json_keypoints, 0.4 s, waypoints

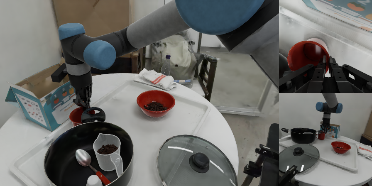R 792 16 88, 0 -2 -100, 44 -90 2, 5. Camera 288 400 544, 47 -69 -55, -83 -56 0
{"arm": {"points": [791.1, 17.8, 207.6, 786.1, 27.0, 87.4, 797.2, 4.3, 87.8]}}

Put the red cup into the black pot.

{"arm": {"points": [802.2, -59.8, 211.1, 795.2, -52.4, 91.2, 809.2, -66.7, 91.1]}}
